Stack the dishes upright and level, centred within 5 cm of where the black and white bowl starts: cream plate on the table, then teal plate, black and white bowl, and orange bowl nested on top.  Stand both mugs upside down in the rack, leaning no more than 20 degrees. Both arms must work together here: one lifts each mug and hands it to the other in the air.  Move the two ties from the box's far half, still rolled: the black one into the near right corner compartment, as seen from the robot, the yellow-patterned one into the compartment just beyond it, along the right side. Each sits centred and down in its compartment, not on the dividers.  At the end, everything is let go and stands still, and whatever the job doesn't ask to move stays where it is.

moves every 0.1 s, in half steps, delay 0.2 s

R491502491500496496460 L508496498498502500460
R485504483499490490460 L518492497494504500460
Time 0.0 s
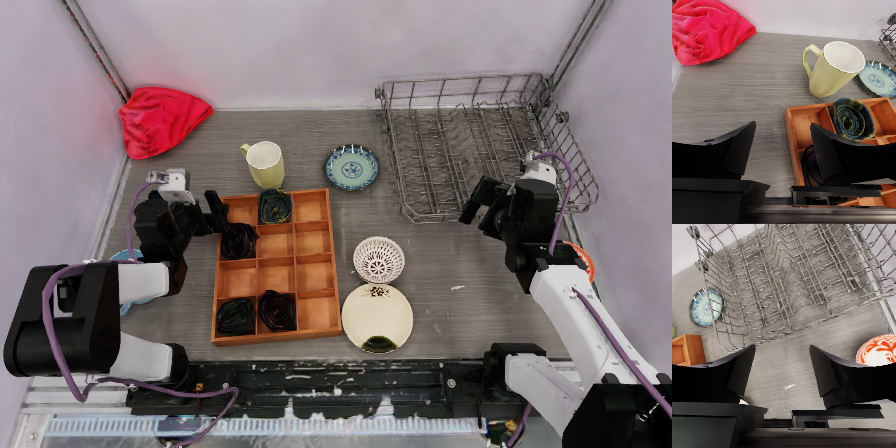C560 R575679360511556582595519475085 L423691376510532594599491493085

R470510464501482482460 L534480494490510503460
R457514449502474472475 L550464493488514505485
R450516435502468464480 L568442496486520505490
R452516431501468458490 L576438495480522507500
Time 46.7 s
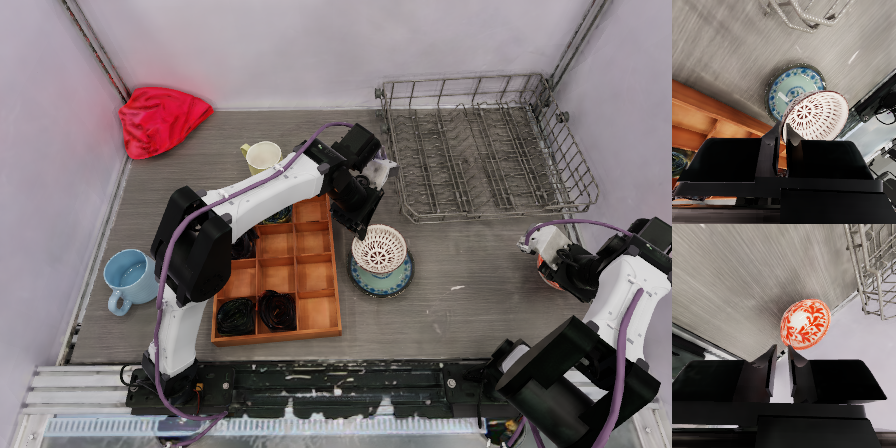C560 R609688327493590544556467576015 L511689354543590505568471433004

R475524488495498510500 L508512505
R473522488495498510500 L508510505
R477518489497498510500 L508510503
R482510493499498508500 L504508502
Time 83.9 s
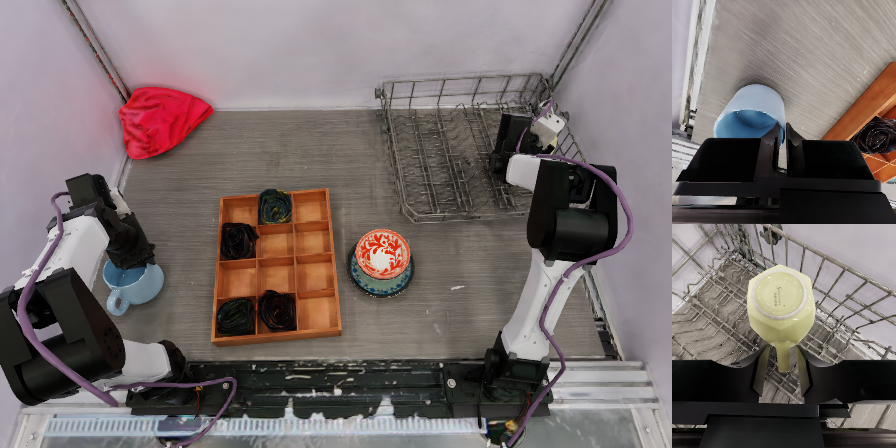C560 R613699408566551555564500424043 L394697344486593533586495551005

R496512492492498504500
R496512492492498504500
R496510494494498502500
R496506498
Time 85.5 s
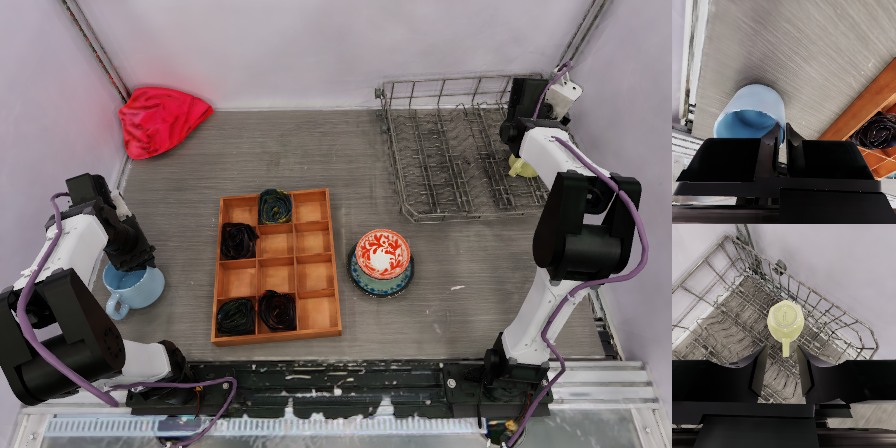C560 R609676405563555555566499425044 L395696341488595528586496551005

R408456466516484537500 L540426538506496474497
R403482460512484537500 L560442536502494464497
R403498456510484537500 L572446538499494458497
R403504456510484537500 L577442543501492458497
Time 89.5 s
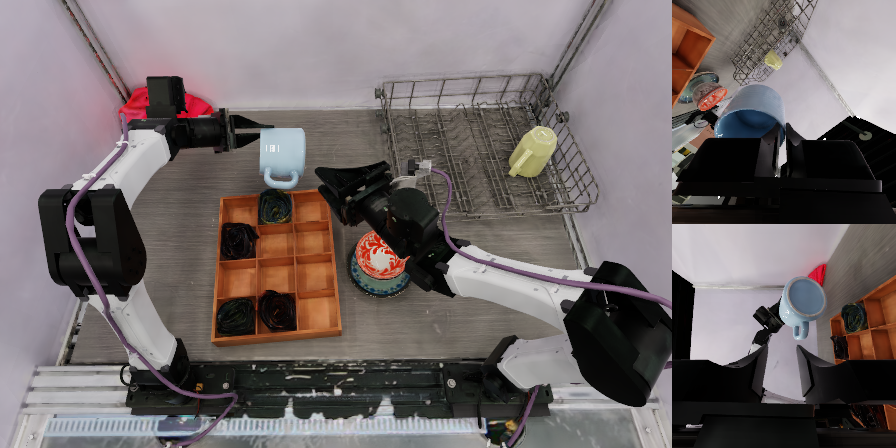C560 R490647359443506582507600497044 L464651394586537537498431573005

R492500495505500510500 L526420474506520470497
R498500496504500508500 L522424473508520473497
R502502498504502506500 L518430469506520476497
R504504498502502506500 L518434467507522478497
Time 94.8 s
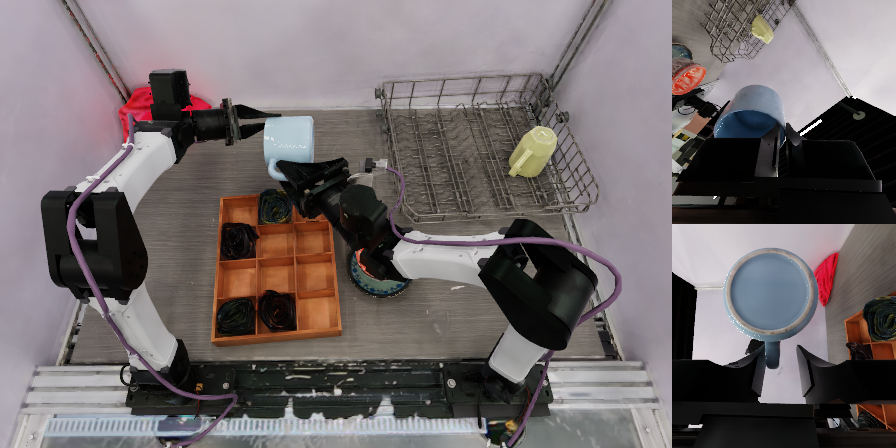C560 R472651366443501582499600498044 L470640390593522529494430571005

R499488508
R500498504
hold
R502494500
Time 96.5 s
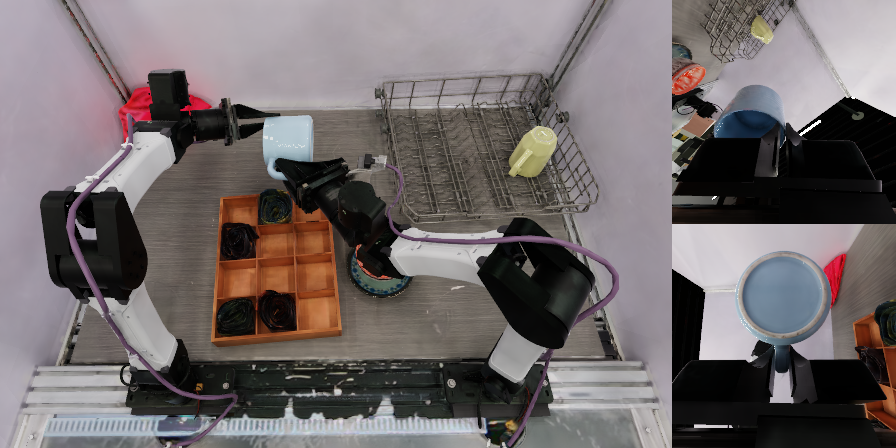C560 R471647368444498583495600499015 L469640391593522529494431572005

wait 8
L502500500502500500540
L502500500502500500540
L502500500502500502540
R502478498502500508490 L500502502502498502539
R502472498503500510490 L500500502502498502535
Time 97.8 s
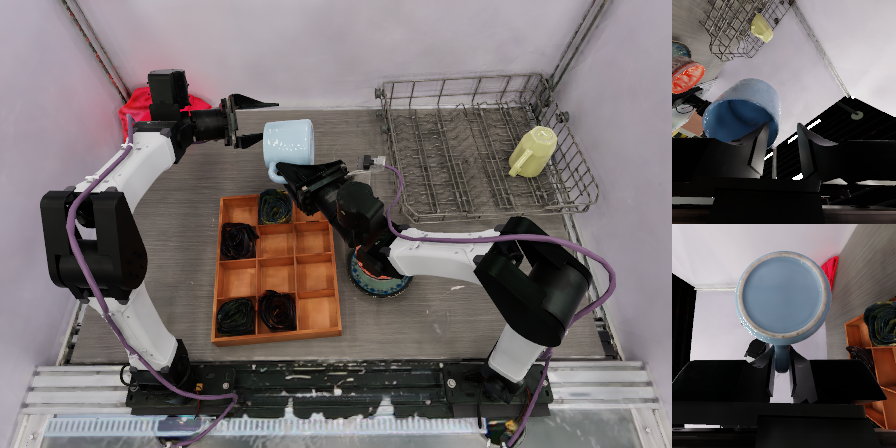C560 R471651368444502583500600498015 L469641391593521529493431572043

R502470498503500510490 L500500502502498502522
R502470498503500510490
R502470498503500510490
R502470498503500510490
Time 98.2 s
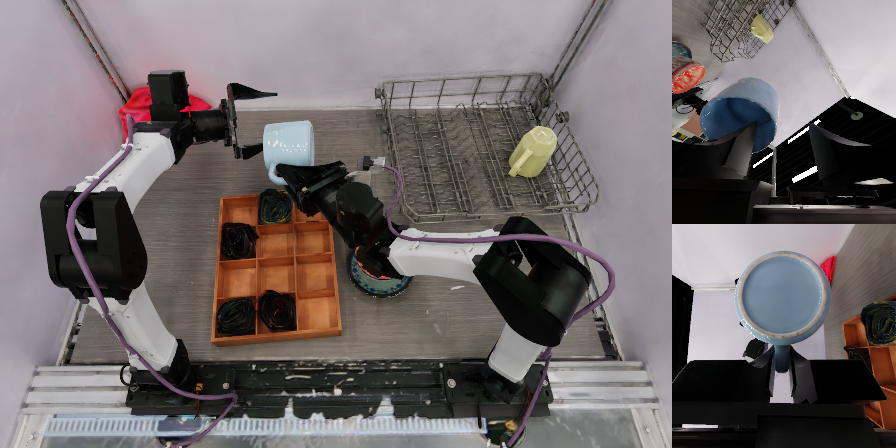C560 R471652368444502583501600498015 L469641391593521529493431572080

R502472498503500510490
R502474498504500508490
R502472498504500508490
R502474498504500506490 L482498503
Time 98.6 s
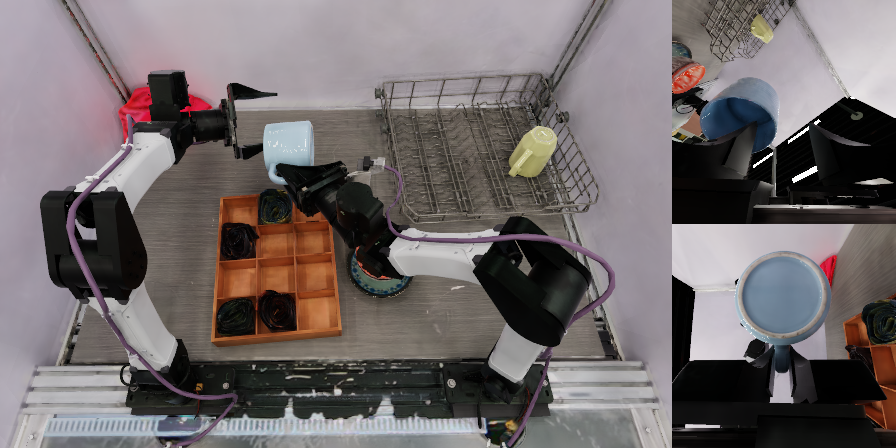C560 R471651368444502583500600497015 L469641391593521529493431572080

R502476498504500506490 L464498502
R502480498 L438502498
R500488500 L415502493
R512496501502500498490 L418516477
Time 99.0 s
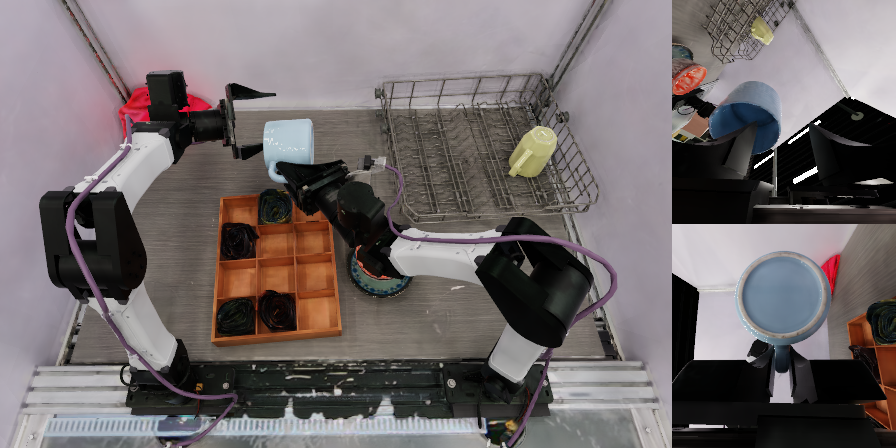C560 R471649368444500583498600498015 L467641391593522530493431572080

R522504503 L431532460500508498500
R526506502500500494490 L457542455498510496500
R547514511499500480490 L475548449498510500500
R559524518498498466490 L483550451500506504500
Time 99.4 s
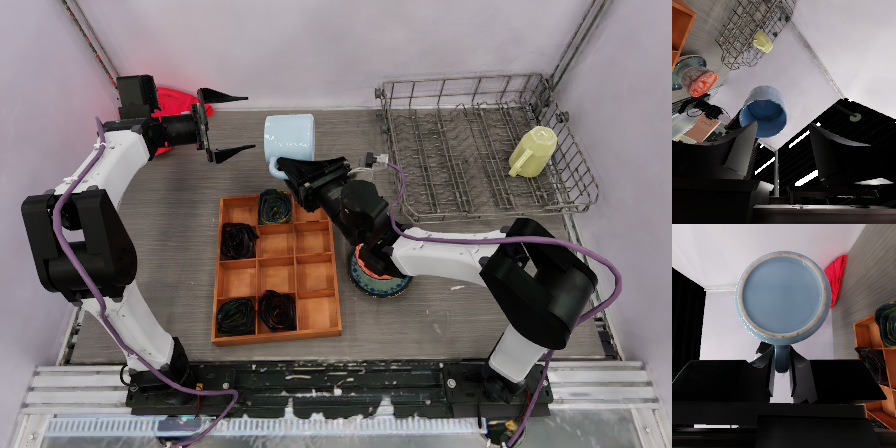C560 R473646368445497583495600500015 L454644390591524534492429570080

R576536525495498452490 L487544453505502518500
R584546529492498442490 L485540455512496529500
R557560516491496448490 L488528469510496527500
R551570513489492445490 L486538471510496533500
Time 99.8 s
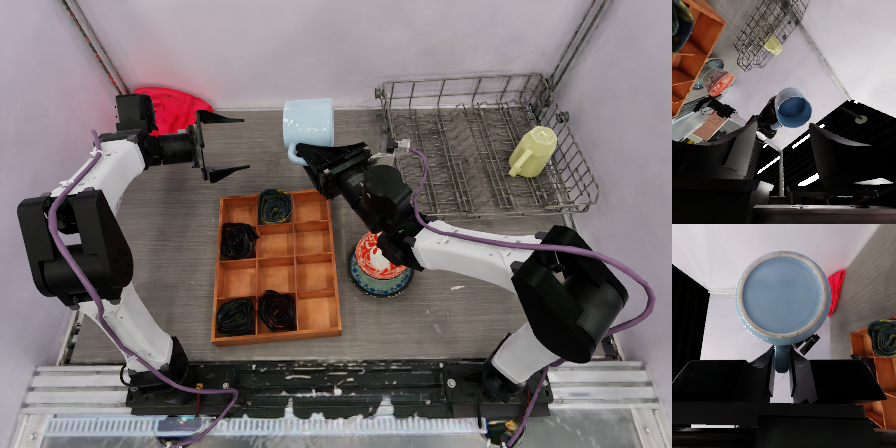C560 R483641372447498585502600504015 L452651384590528533497429570080

R551574513486490441490 L484548475506496538500
R539568510487490449490 L487550479502496532500
R555548517489494451490 L486552475500498536500
R562528522493494450490 L486552473503502542500
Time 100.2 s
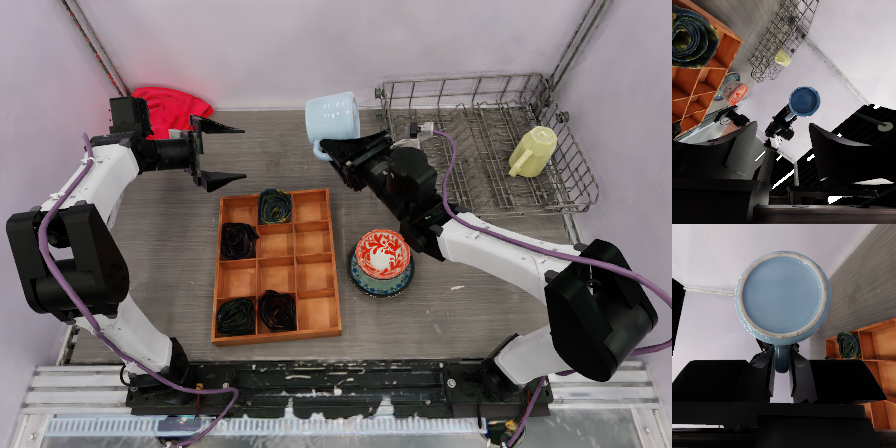C560 R494644376448510585521598502015 L450654380584539537507423564080

R547518515495492460490 L488546475500502534500
R557516518497494456490 L488548471500506538500
R561522518495492452490 L488550469501508542500
R547526513493492458490 L492544472498508534500
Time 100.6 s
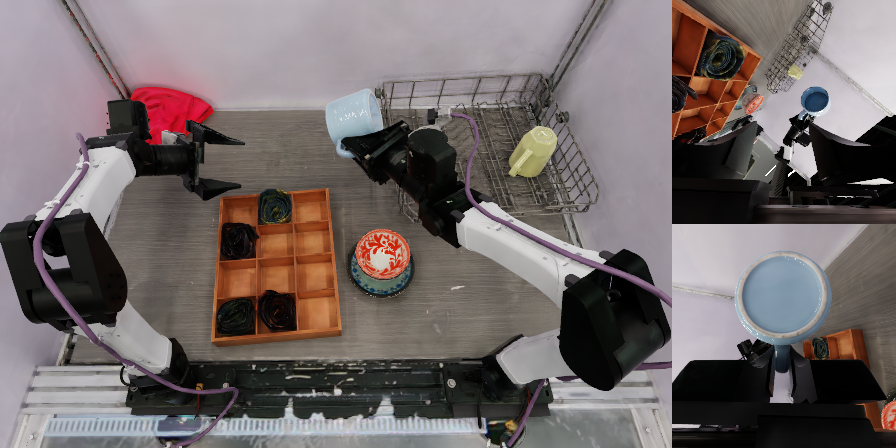C560 R504646380451520585538592500015 L448659378576551540520423561080

R557526518493494454490 L496544468498512538500
R565528518493494452490 L494546466497514542500
R551526513491492458490 L496540470496512534500
R561526518493494456490 L494540470496516538500
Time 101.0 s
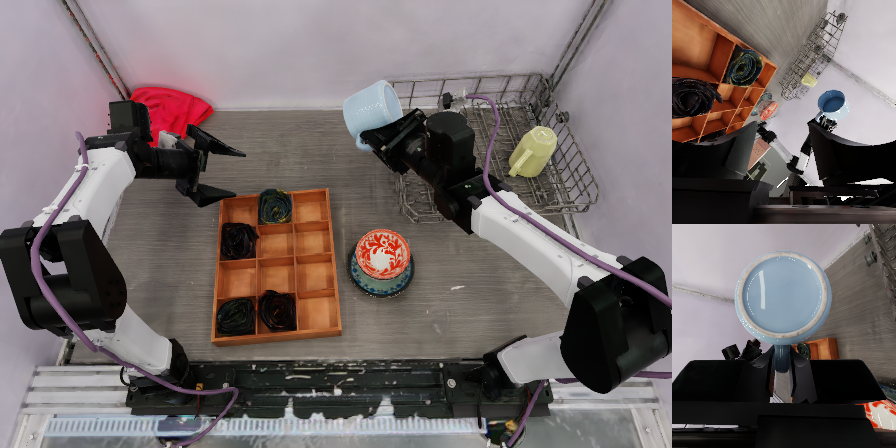C560 R513646383455528585553585500015 L446663375567563540534426559080

R567534518491492452490 L490538471499518540500
R551538513492492460490 L492532474496516534500
R559550516489494457490 L492528474498518538500
R561566520489494453490 L491528477499520540500
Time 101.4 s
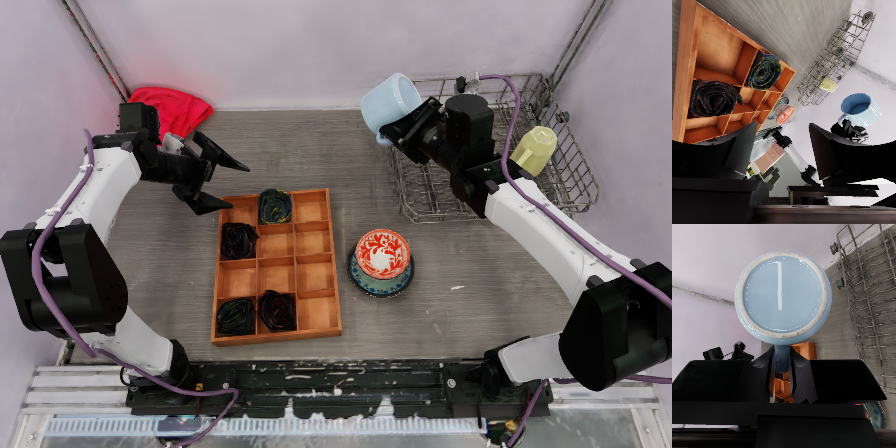C560 R523645387460534585567574501015 L446669371558574535550434556080

R547566517485494459490 L491518483498518534500
R554576523487494457490 L491518481498522536500
R556588523485494453490 L487522479496524538500
R543582519486494461490 L489522481496520532500
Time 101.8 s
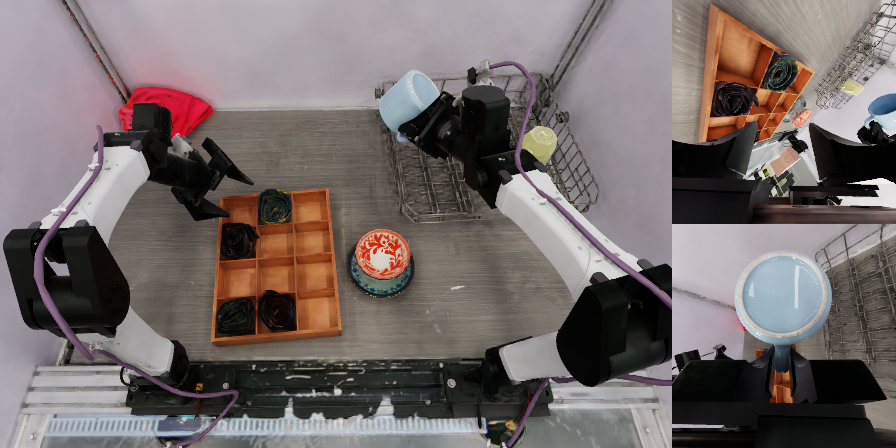C560 R532648389466539586578563502015 L445673368548582531564443552080

R549592519485496457490 L491526479492524535500
R551598521487498455490 L487530479492526539500
R541586517490498461490 L489526483492522533500
R549598519487500457490 L489534481488526535500
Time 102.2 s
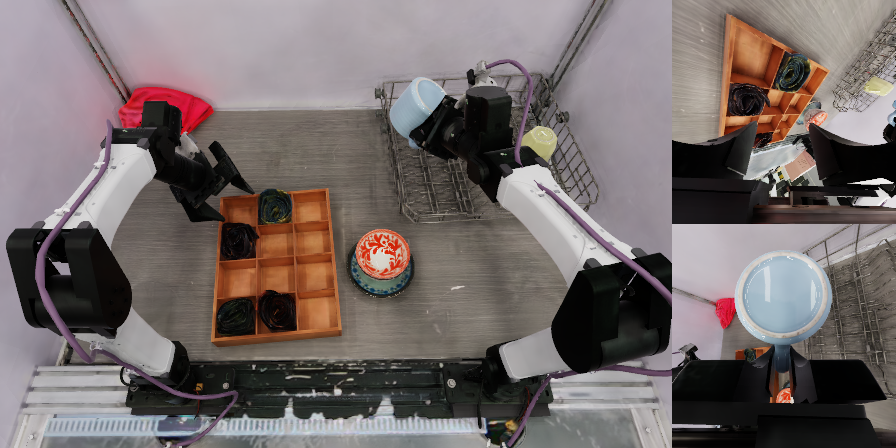C560 R539654392472545585587549503015 L444675365538589527576454545080

R555610519487500453490 L485540477486526537500
R547602515488500461490 L487536483486524531500
R553616515487502457490 L489538479484526533500
R557620514487502455490 L485538479482528535500
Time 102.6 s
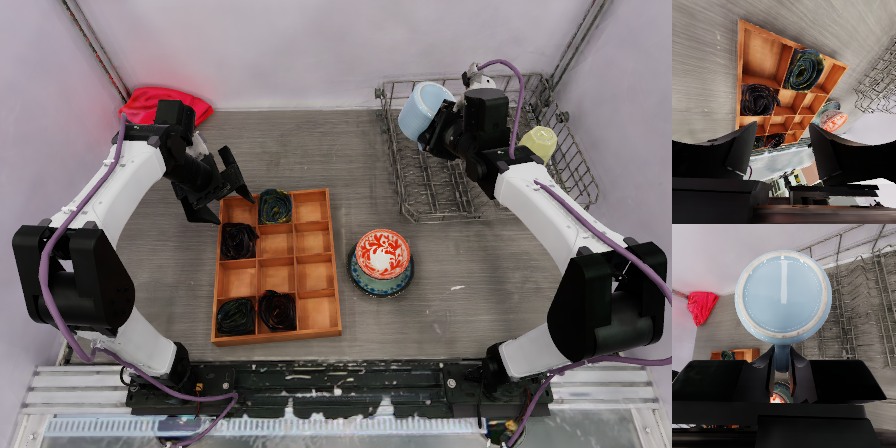C560 R545660395479549585594534503015 L443678363527593523587466536080

R547602513490502461490 L487532483484524531500
R547606513489502459490 L487534481482528533500
R547602511489502459490 L485534479482528535500
R539590510490502465490 L487530483484526531500
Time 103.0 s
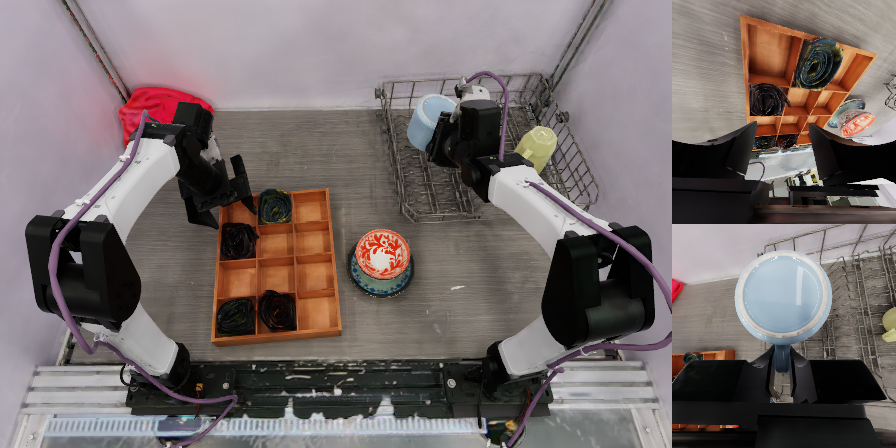C560 R551670397488552584598518503015 L443682361517597517594479527080

R532594504488502473490 L487528483484524527500
R526590500489502481490 L485524487485518523500
R522588499489502485490 L485522489485516521500
R522584497489502487490 L489520489487514519500
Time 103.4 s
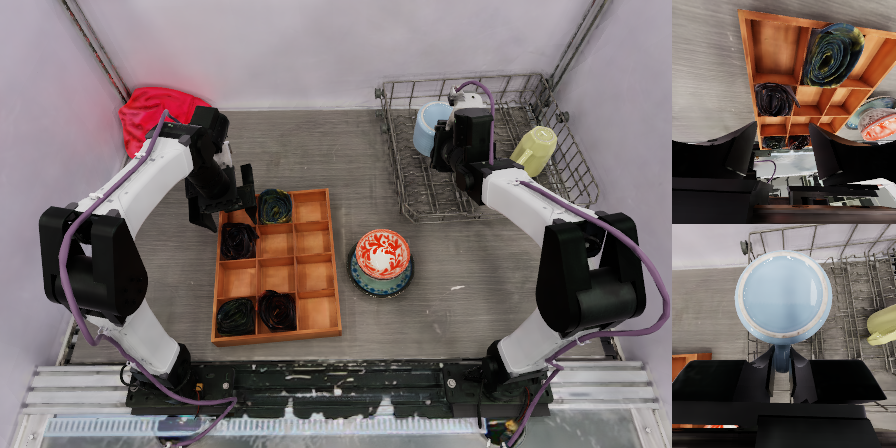C560 R554677399495553585600505503015 L442685359508599512598490517080

R520580495487504489490 L493522488487512515500
R518574493487504491490 L493522490489510513500
R516572493488504493490 L493526490489506511500
R513572491488502493490 L493530490487506509500
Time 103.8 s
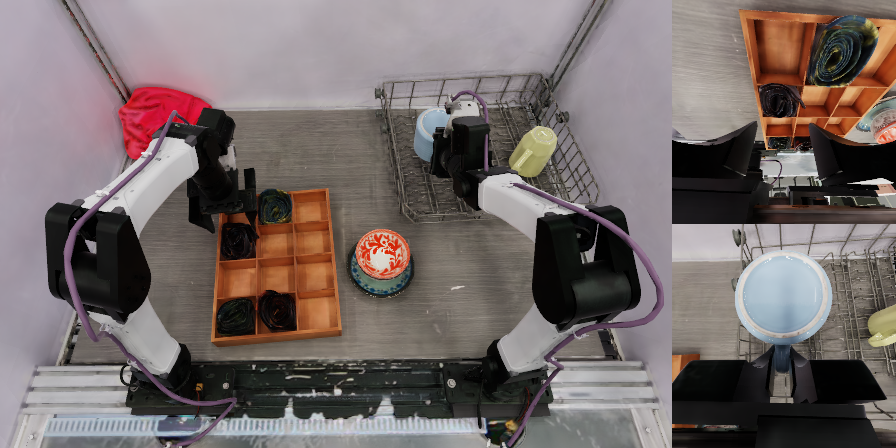C560 R555682399496553585600502503015 L441686358503599511599496512080

R513574489488502493490 L495534490487504509500
R513574489486502493490 L495536488487504509500
R513568487486502493490 L495534488489504509500
R513562489486502493490 L495530486489504509500
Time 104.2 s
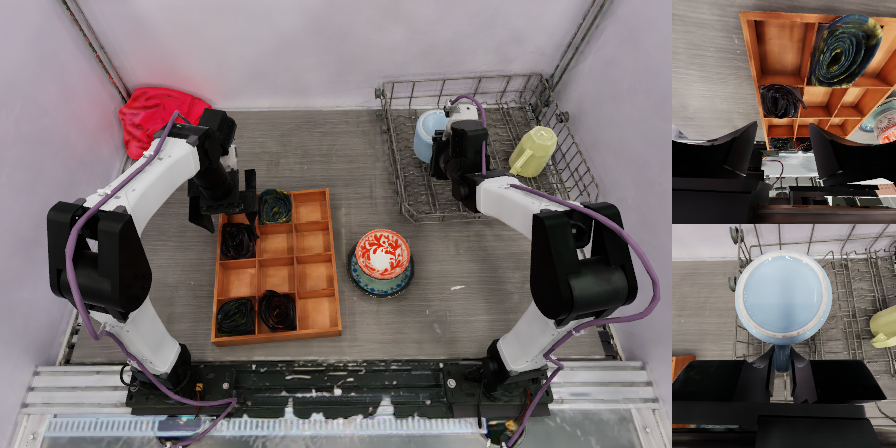C560 R556684400496552585600502503015 L441687359502599510599497511080

R513558487486502493490 L497526488488504507500
R513556487486502493490 L497524488488504507500
R513558485486502493490 L497524488488504507500
R511558485484502493490 L497524488488504507500
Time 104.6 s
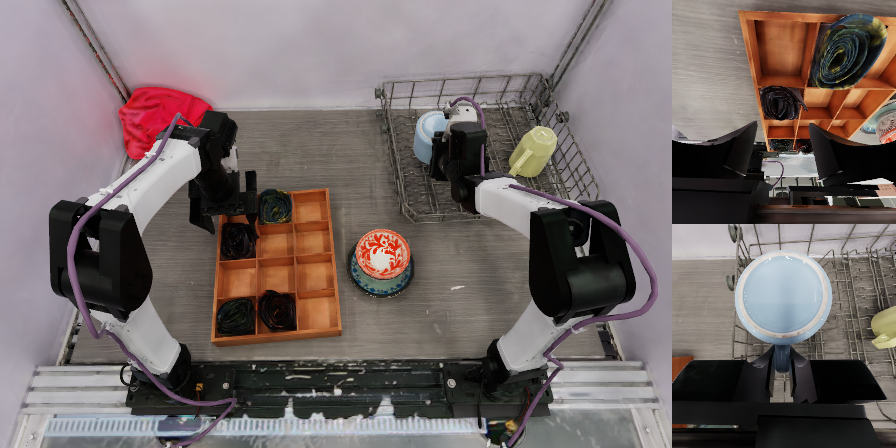C560 R556685400496552586600502503015 L441688358502599510599497510080

R511556485486504493490 L497520488488504507500
R509540487488502495490 L495514490492502504500
R507520490494502496490 L495504490494500502500
R502502496 L496498492
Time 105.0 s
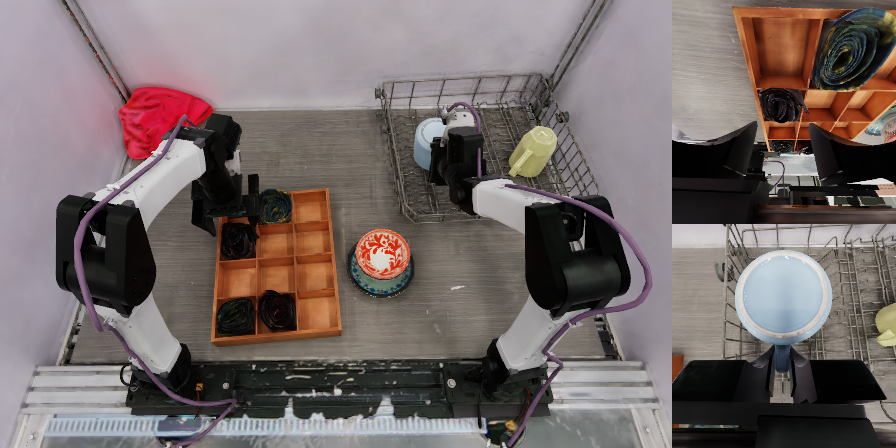C560 R557691399498555583600500503015 L441691358500600507600500509080

R502496498 L498498494
R500496498 L498498496
R498496498
R498496498
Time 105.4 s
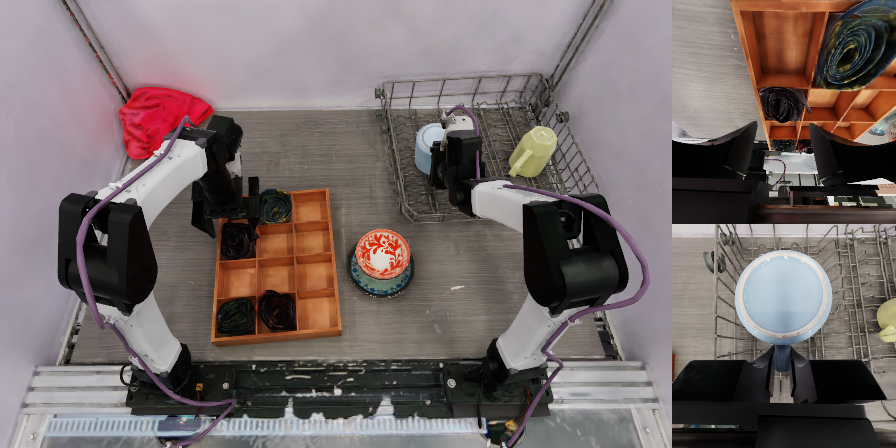C560 R557693398499557582600498502015 L440691357499600505600501509080

R498496498
R498496498
R498496498
R498494500
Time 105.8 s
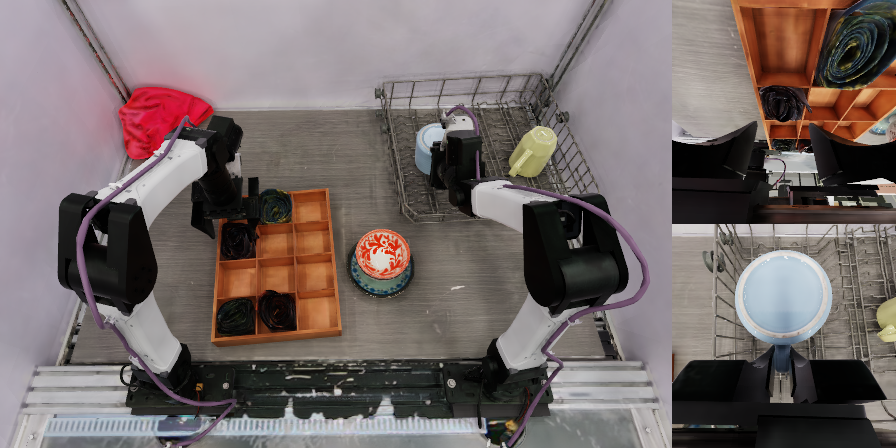C560 R557693398499557582600498502015 L440691357499600505600501509080

R498494500
R498494500
R498494500
R498494500
R498494500 L502516502502502500500
R498494502 L500536500
R498504500 L500552500
R498512498 L500558504
R498514498 L503542512
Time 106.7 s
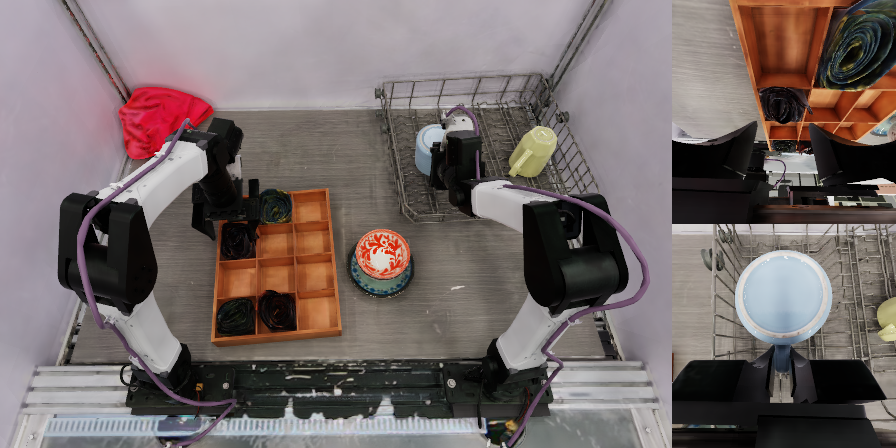C560 R557693398499558582600498502015 L440693356499600504600501509080

R498520500 L503530514506500500500
R496522506 L503520512
R495522508506500502490 L501514508
R497526508 L500514506
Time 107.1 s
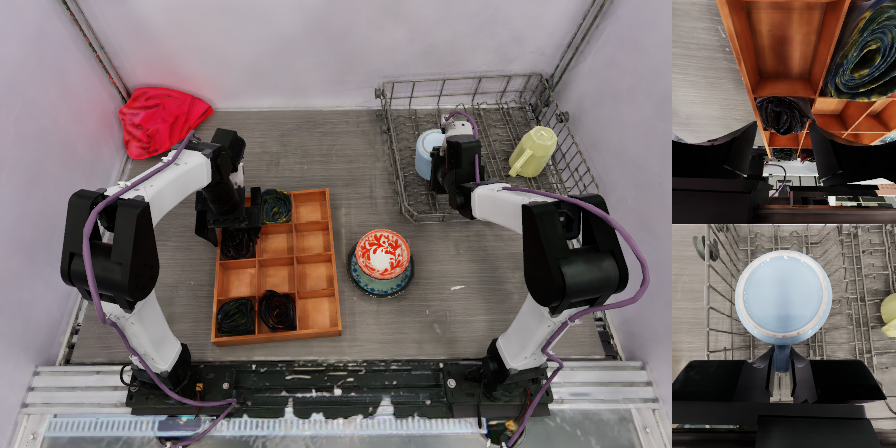C560 R558696396499559581600498502015 L440698356499600504600501508080

R497530510 L500512504
R499534510 L500514504
R497540508 L500514504
R498544506 L500516502
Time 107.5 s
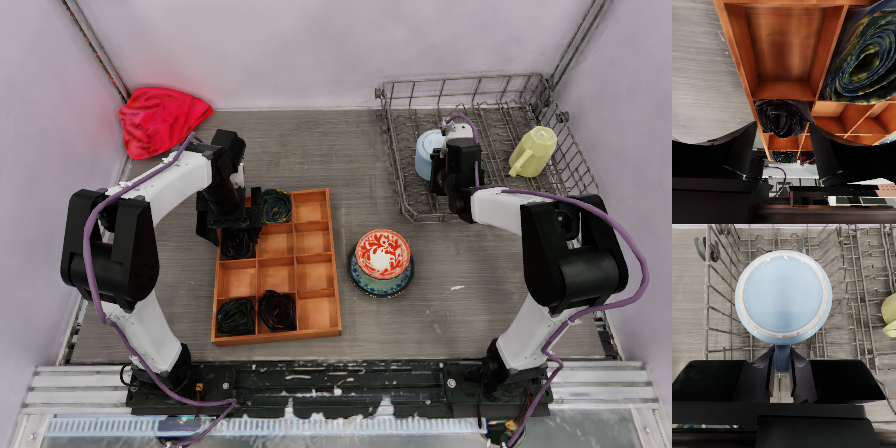C560 R558696396499557582600498502015 L440699356499600505600501508080

R498540506 L500516502
R498532506 L500516500
R499524508 L500512502
R499520508 L500512502
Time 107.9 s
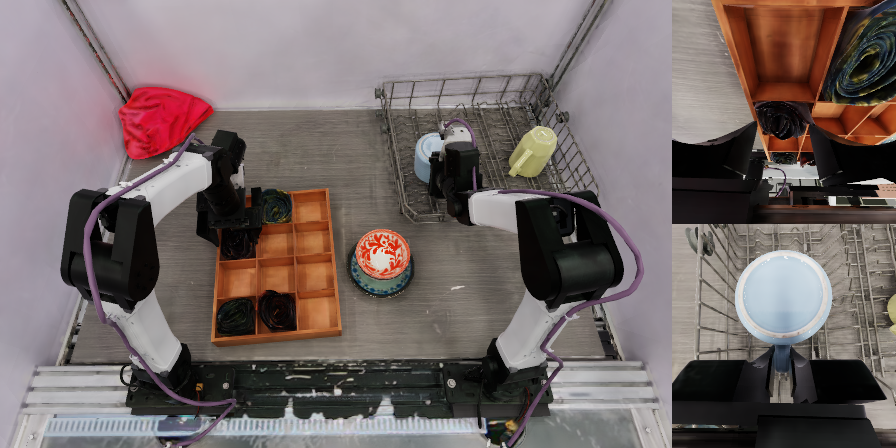C560 R558699396499557582600498502015 L440700357499600506600501508080

R498520506 L500510502
R498522506 L500510502
R498522504 L500510500
R500516502 L500506500
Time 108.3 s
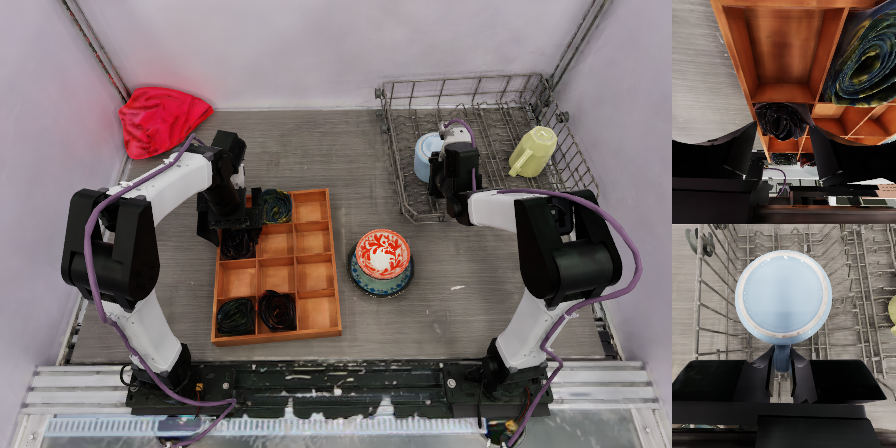C560 R558700397499556583600498502015 L440700357499600506600501508080

R500506500 L500506500
L500506500
R500502498 L500506500
R500504496 L500506500
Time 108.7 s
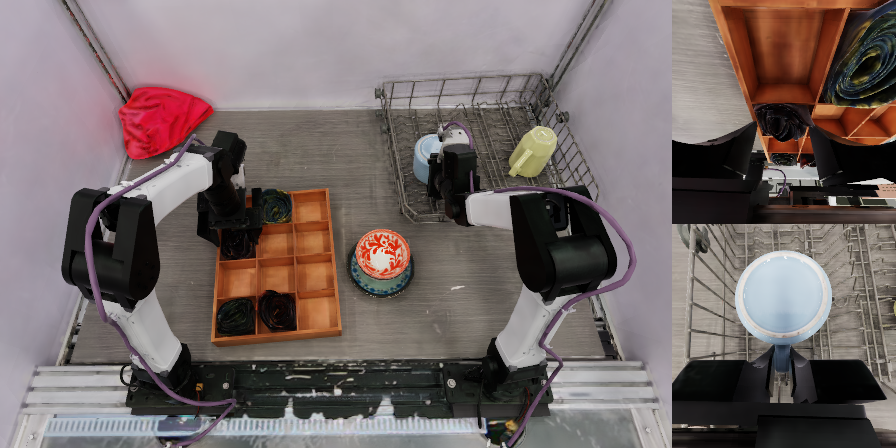C560 R558702398499556583600498502015 L440701357499600506600501508080

R500504496 L500506500
R500502498 L500506500
R500502498 L500506500
L500506500
R500502498 L500506500
L500506500
R500502498498500500530 L500506500500502500488
R500502498498500500530 L500506500500502500488
R500504496498500500527 L498506500500500502491
R501512490492500501500 L494506498
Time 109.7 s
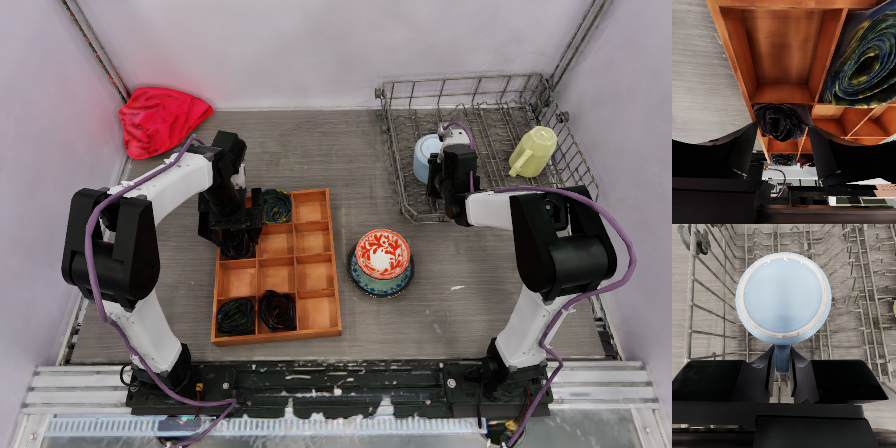C560 R558701398500555584600499501029 L441701357500600506600500508074

R501516488490498499500 L494506498
R501516486490498499500 L494506498
R501514488492498499500 L494504498
R499512490494498498500 L494504498
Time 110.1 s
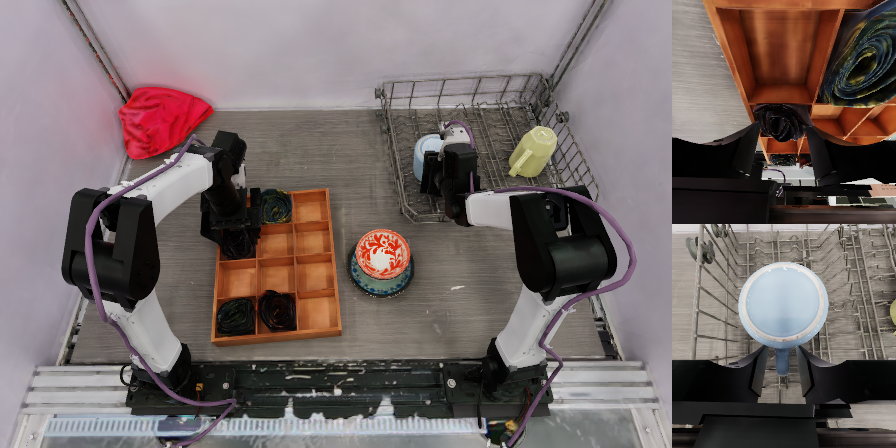C560 R558700399500554584600499501044 L441701357500600506600499508070

R500506494 L494504498
R499492490 L494504498
R499478484 L494506498
R499446486 L494506498
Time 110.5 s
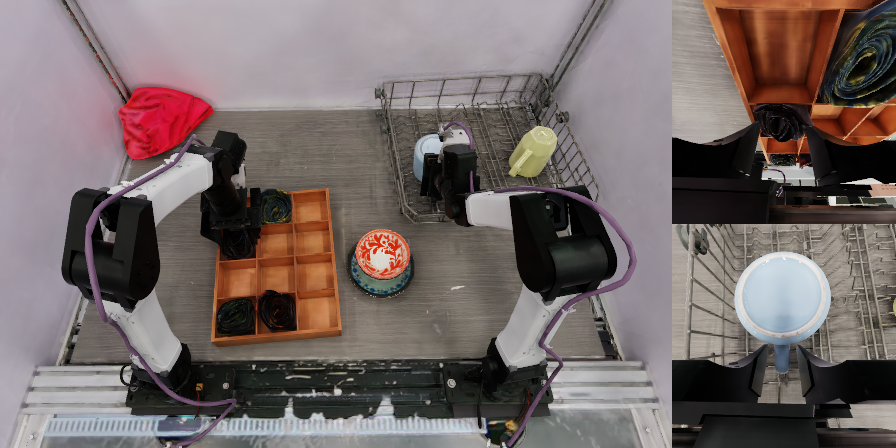C560 R558702398500556583600499501044 L441701357500600506600499508070

R499416488 L494504498
R498424492 L494504498
R496418498 L494504498
R496420496 L494504498
